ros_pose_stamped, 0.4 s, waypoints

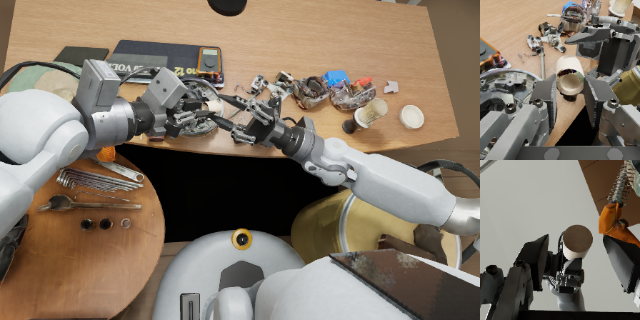R 401 124 166, 32 93 19, -38 31 -87, 53. L 392 146 174, 36 -78 -51, -80 -54 27, 26. Camera 149 201 705, 25 -21 -95, -5 -98 20
right_pose: {position: {x: 0.4008, y: 0.1238, z: 0.1660}, orientation: {x: -0.583, y: 0.253, z: 0.058, w: 0.770}}
right_gripper: {position: 0.0535}
left_pose: {position: {x: 0.3917, y: 0.1457, z: 0.1742}, orientation: {x: 0.796, y: -0.348, z: 0.369, w: 0.330}}
left_gripper: {position: 0.0257}

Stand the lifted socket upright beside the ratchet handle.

right_pose: {position: {x: 0.3891, y: 0.1081, z: 0.1631}, orientation: {x: -0.595, y: 0.230, z: 0.057, w: 0.768}}
right_gripper: {position: 0.0550}
left_pose: {position: {x: 0.3781, y: 0.1646, z: 0.1853}, orientation: {x: 0.804, y: -0.333, z: 0.366, w: 0.329}}
left_gripper: {position: 0.0140}
